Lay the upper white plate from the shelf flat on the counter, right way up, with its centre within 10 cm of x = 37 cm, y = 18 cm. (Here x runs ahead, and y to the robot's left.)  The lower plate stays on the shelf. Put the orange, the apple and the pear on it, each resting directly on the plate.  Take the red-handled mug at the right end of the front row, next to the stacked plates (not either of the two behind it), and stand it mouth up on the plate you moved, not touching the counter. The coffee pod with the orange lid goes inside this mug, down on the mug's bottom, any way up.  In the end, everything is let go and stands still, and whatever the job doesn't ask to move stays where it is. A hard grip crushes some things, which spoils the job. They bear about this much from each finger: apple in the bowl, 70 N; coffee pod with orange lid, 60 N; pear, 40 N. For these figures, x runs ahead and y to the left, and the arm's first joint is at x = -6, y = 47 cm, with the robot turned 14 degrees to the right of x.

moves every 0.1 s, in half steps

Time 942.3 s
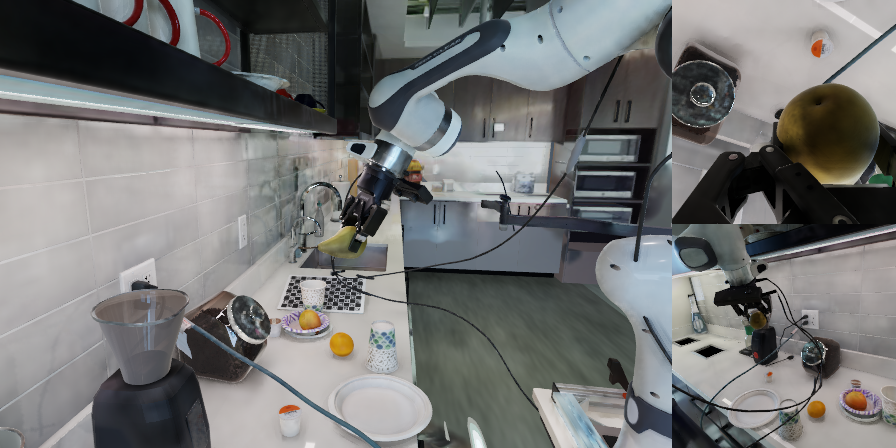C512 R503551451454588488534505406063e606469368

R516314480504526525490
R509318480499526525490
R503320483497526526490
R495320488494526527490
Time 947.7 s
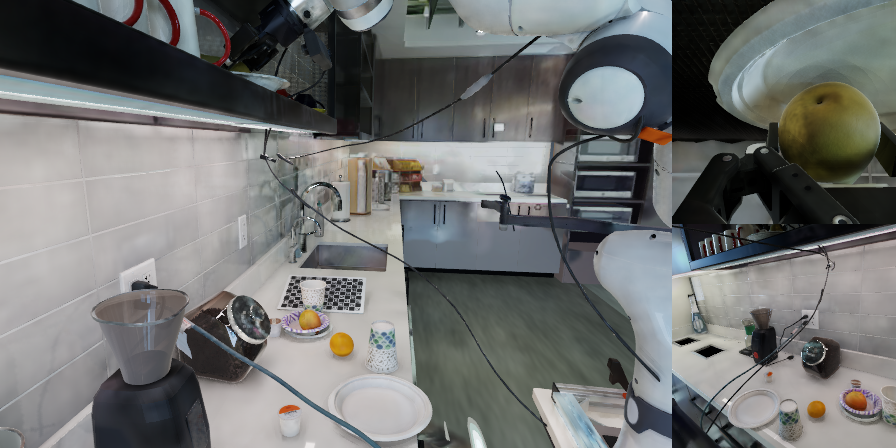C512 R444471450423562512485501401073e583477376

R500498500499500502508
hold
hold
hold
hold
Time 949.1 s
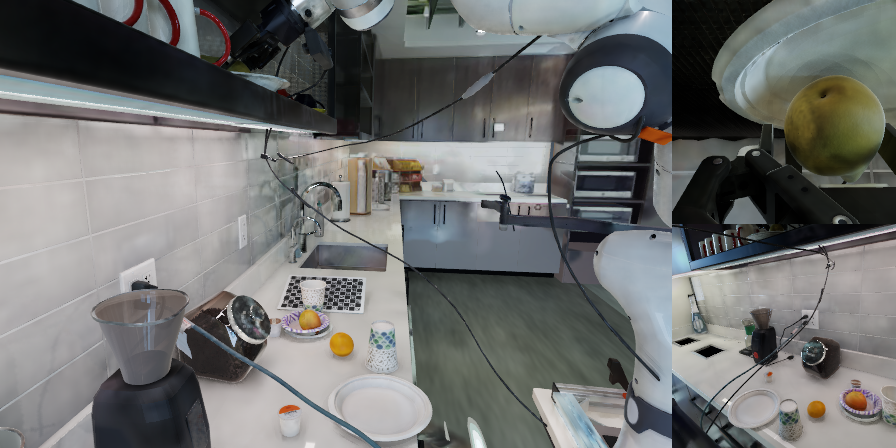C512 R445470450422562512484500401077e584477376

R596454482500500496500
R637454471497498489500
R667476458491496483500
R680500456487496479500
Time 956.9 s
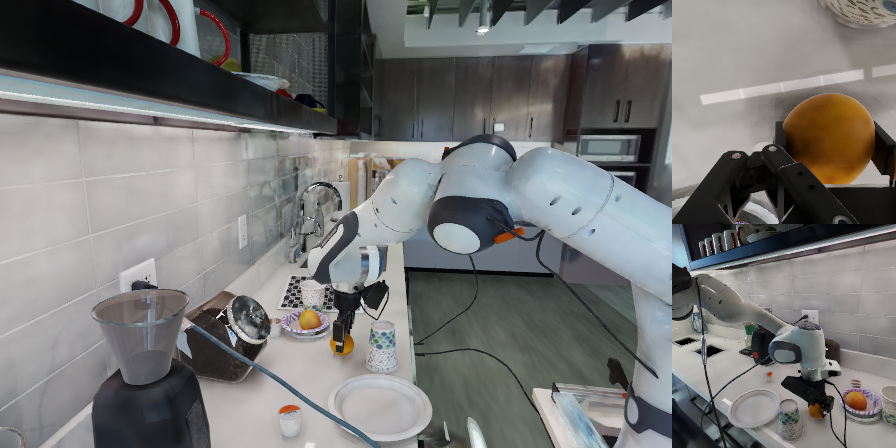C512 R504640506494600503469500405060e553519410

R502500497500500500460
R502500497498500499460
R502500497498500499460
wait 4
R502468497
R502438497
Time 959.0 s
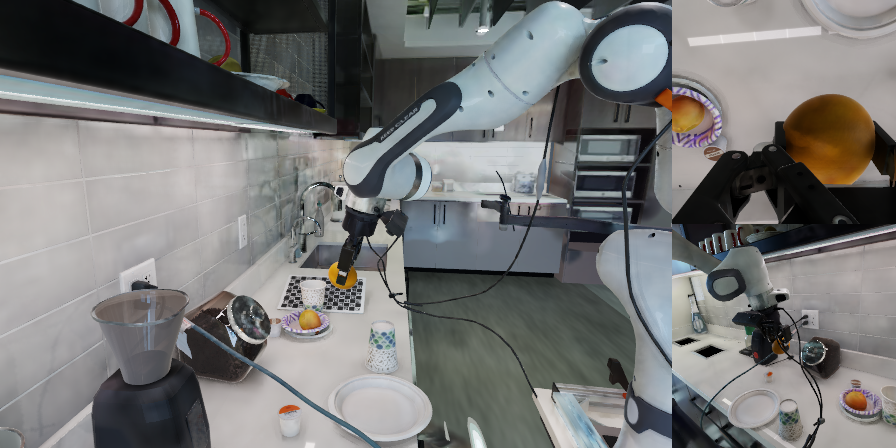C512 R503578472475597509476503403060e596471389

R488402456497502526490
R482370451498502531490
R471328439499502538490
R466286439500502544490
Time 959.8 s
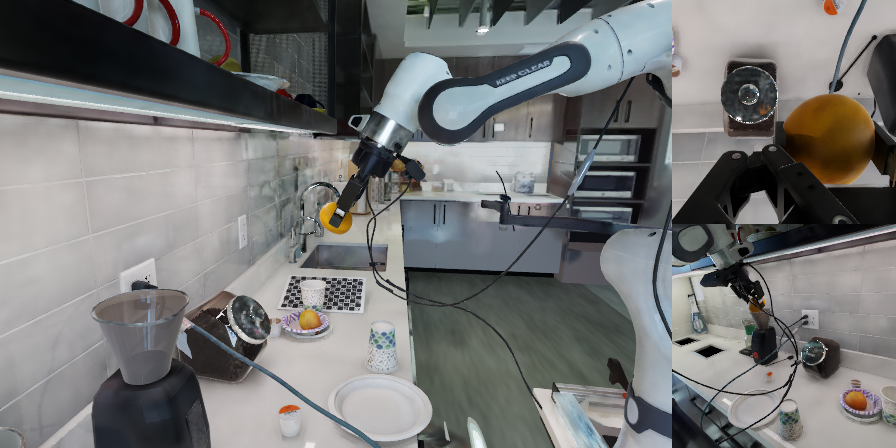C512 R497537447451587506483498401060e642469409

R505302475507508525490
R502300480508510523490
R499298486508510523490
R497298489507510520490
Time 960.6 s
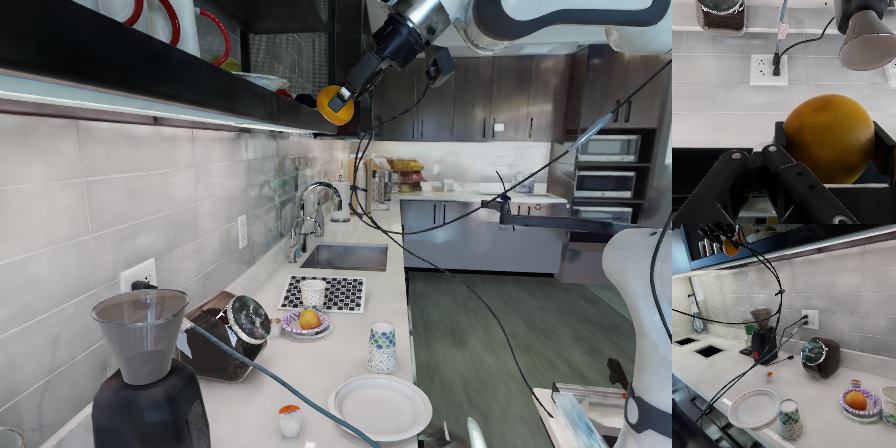C512 R496488429431572508488500401060e655472407

R482304480502510520490
R474308481502510520490
R437336493500510516490
R400366505500510512490
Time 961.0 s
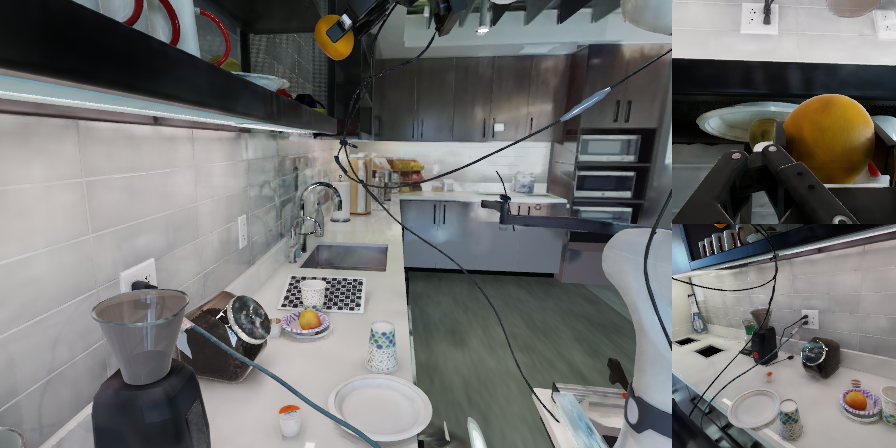C512 R494460421423563509489501401060e651471405

R364412523499510506490
R346444535499510502490
R350460543502510501490
R363460545503510502490
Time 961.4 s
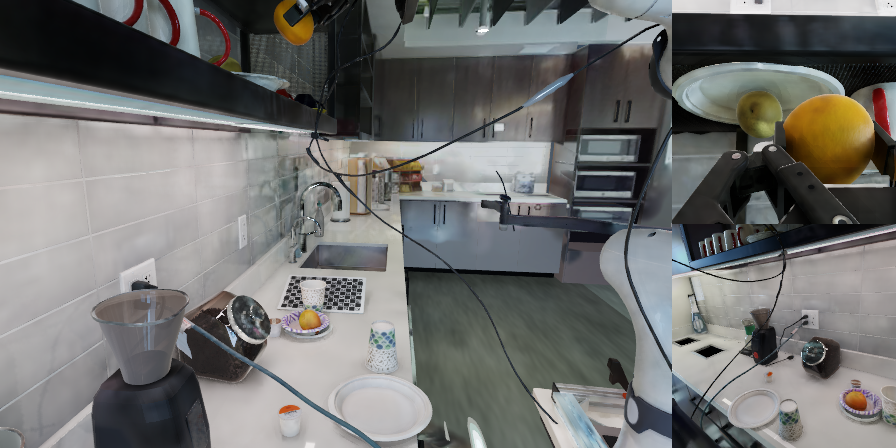C512 R477457422423563508488498401060e636467402

R402454538505510503490
R436452530506508506490
R463452525506508506490
R478454522503506506490
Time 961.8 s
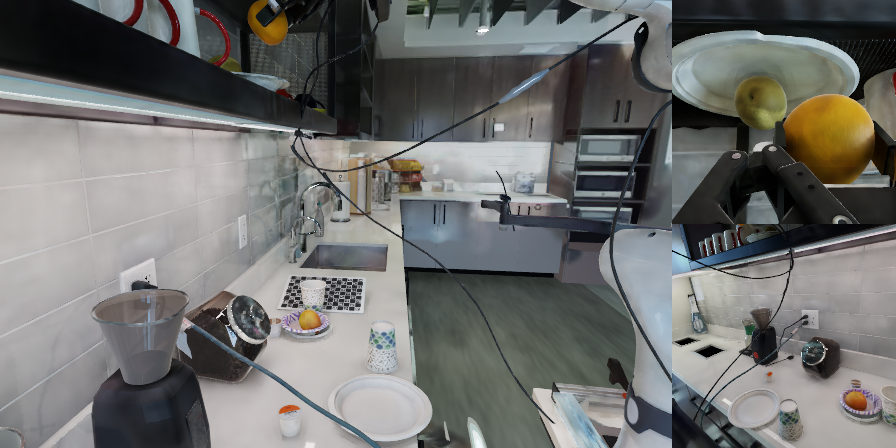C512 R469456423423564510487499401060e626465399

R484458523503506506490
R485462521502506504490
R487468518502504504490
R490474510
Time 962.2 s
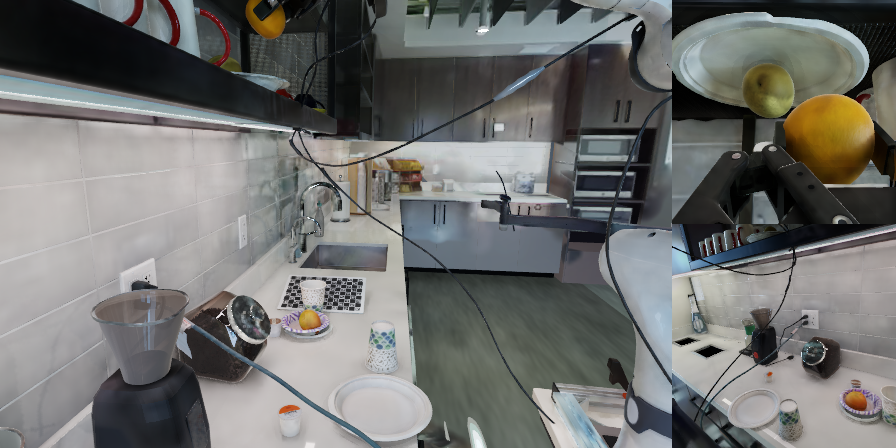C512 R467453426422562511485500401060e624465398

R494480506
R499488502
R504494500
R506500501
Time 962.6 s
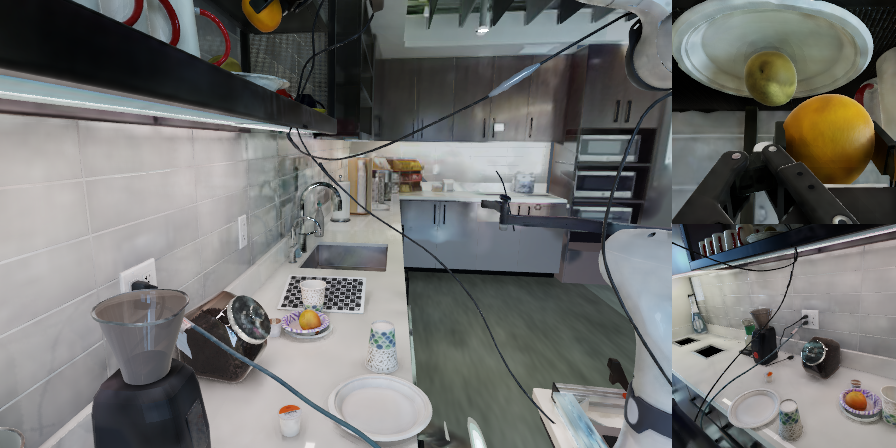C512 R466451426422561513484500401060e622465397

R506504501
R504504500
R504504498
R504502498
R504502498
R504502498
R504502498
R504502498
R500508521500488500490
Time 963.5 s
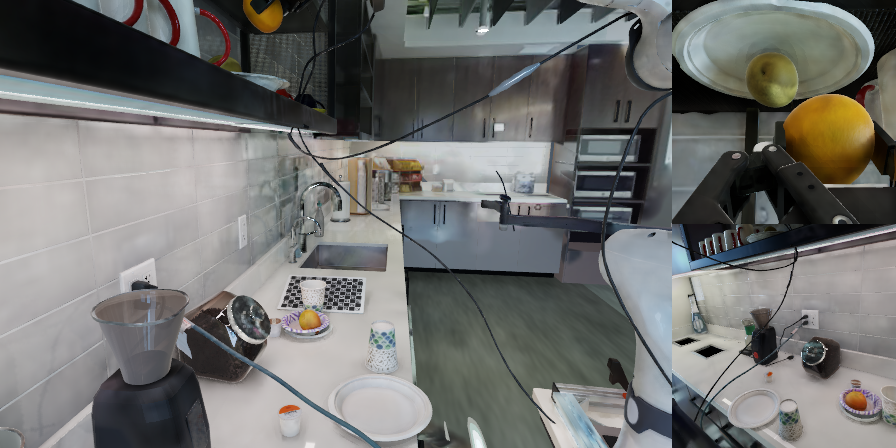C512 R466451427422562512485500401060e622465398

R494514543500478500490
R490520573500466500490
R485522590502462501490
R476518597503460502490
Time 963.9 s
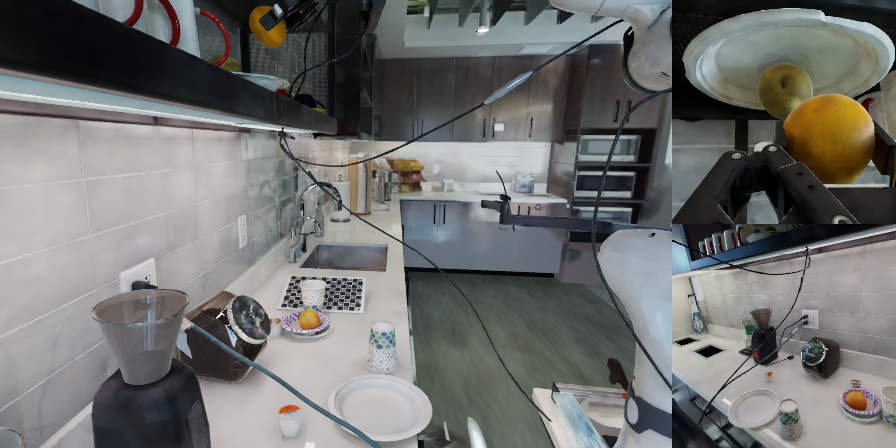C512 R467456436422562494504496400060e619466399

R470512596508458502490
R463516580511466502490
R455524566518472501490
R451546545520486498490
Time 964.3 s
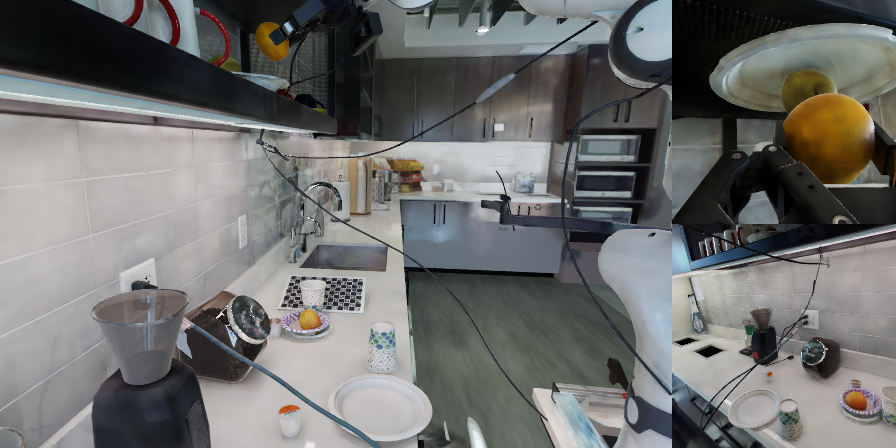C512 R466459447423558476526495404060e606467396

R450568531517496494490
R460570521512502495490
R474558517506504497490
R484546520504506500490
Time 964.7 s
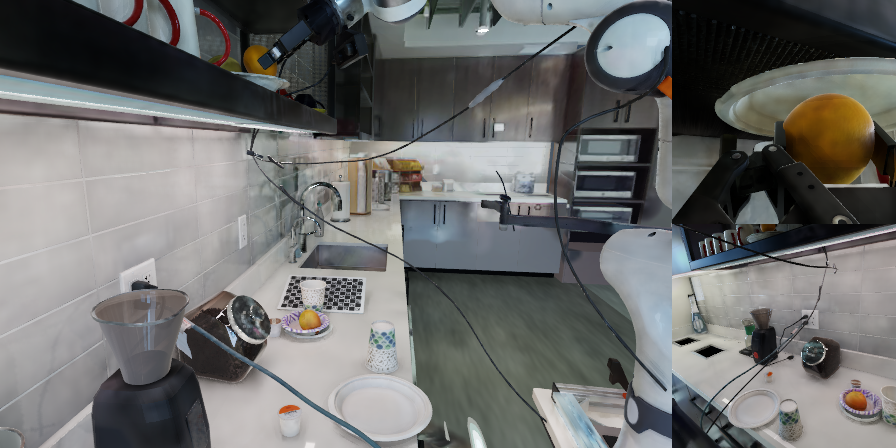C512 R461468448425562477528499404060e599469394

R489538519501506503490
R491528516501506503490
R495518513
R497508512
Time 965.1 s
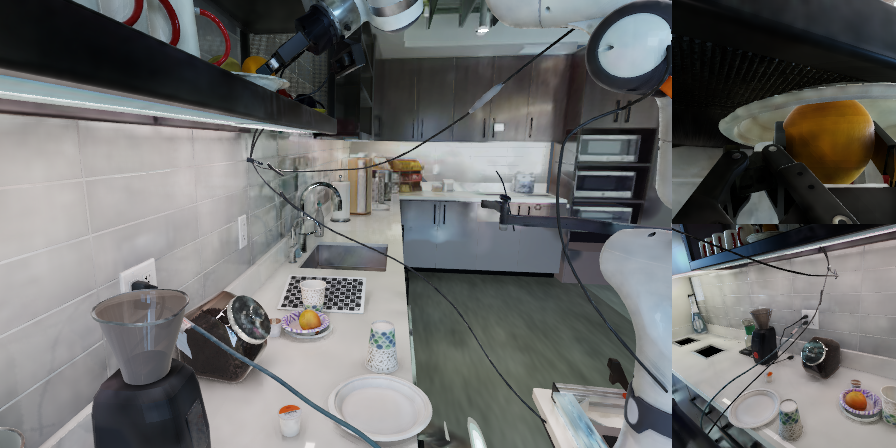C512 R460472449425563478528499404060e599469394

R497504512502504504490
R497502512502504504490
R499504509
R501504505
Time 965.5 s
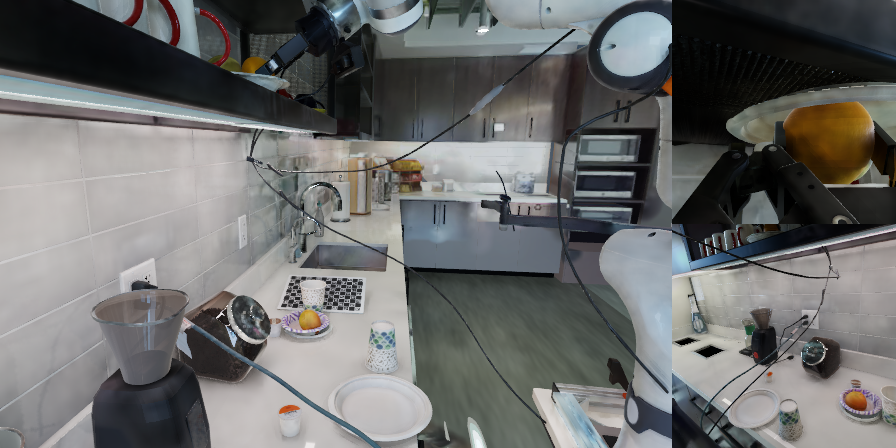C512 R460472450424562479526500404060e600469394

hold
hold
hold
hold
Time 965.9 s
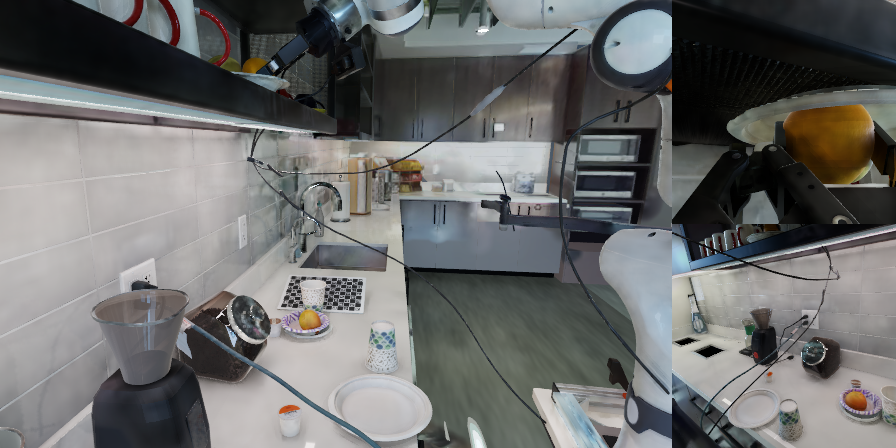C512 R460472450424562480526500404060e600469394

R500500500500500500514
R500500500500500500514
R499500502500500500514
R499500502498500499508
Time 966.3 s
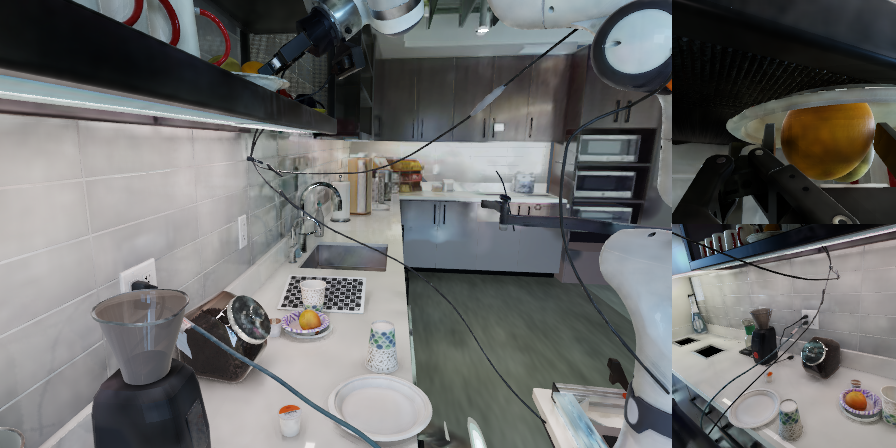C512 R460472450424561479526501404074e601469394

hold
hold
hold
hold
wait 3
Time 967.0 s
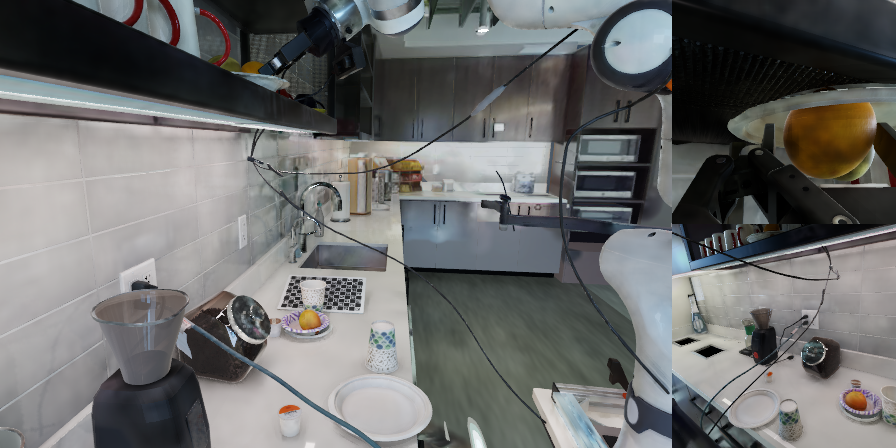C512 R460472450424561479526500404074e601469394

hold
hold
hold
hold
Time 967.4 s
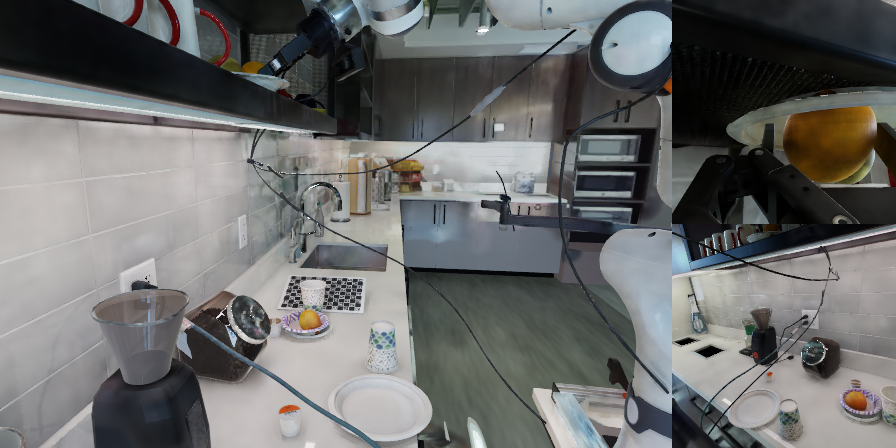C512 R460473450424562479527499404074e600469394

hold
hold
hold
hold
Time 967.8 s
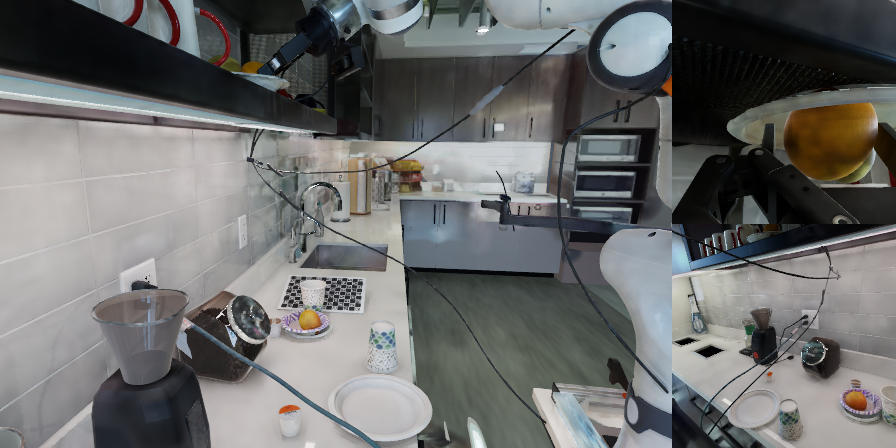C512 R460472450424562479527500404074e599469394

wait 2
R527480506
R551460511
R578448490498502508500
R581450468496500511500
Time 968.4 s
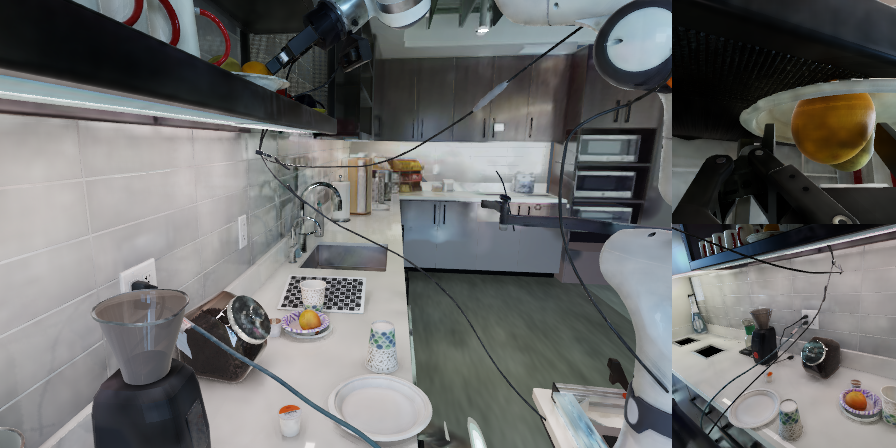C512 R465468453424563483524503403074e605468396

R600444424490498525500
R599456368482494538500
R602464323481490549500
R579482292482488554500
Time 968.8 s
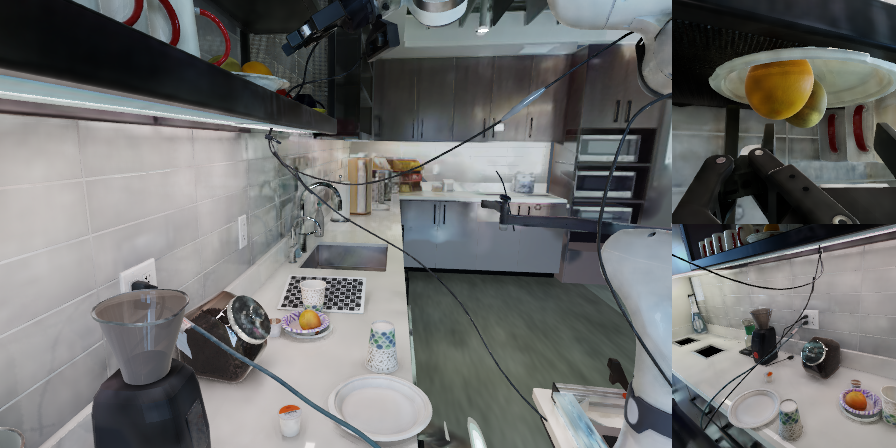C512 R475458440415549481521500402074e630467404

R556500280485490554500
R535520312490494545500
R519530347492498534500
R516526405494498522500e543520525
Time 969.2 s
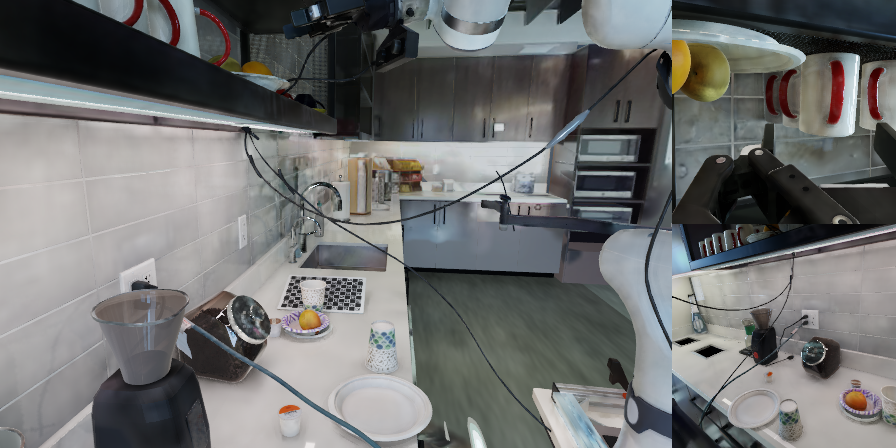C512 R477458416407531478524501403074e646470408

R517516447495498513500
R518506476497498510500
R519498488499498509500
R518498489502498508500
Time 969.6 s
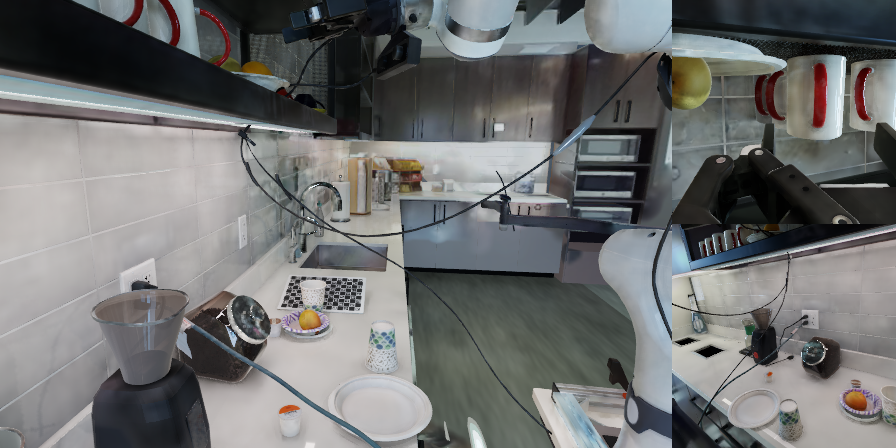C512 R477460411407527477524498403074e647471408

R516500488502498508500
R512502486501498505500
R510502487
R505500491
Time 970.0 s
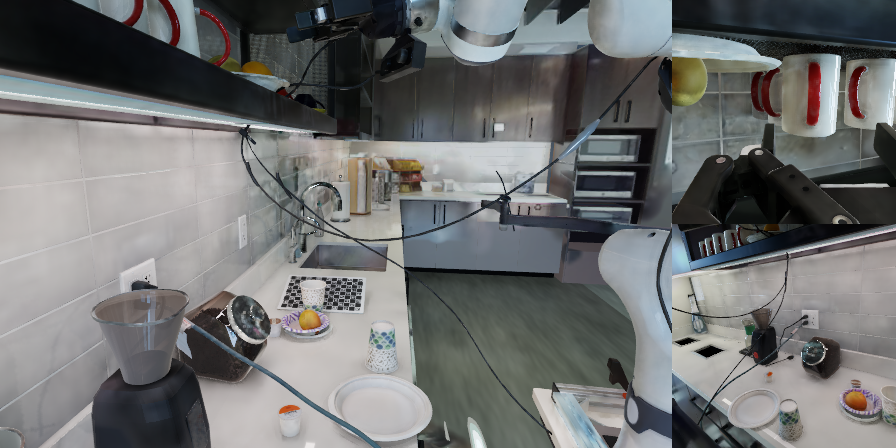C512 R479460410406525477524500403074e649472410

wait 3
R496500502
R496500502
R496500502
R496500502
R496500502
R496500502
R496500502
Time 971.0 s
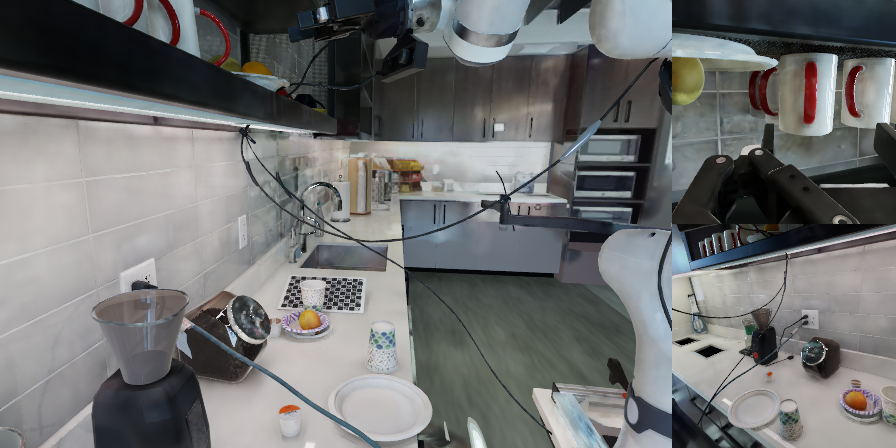C512 R480460410406524476525500403074e650472410

R471510495498500508460
R444518489496498519460
R415534479492496526463
R403542476490494529472
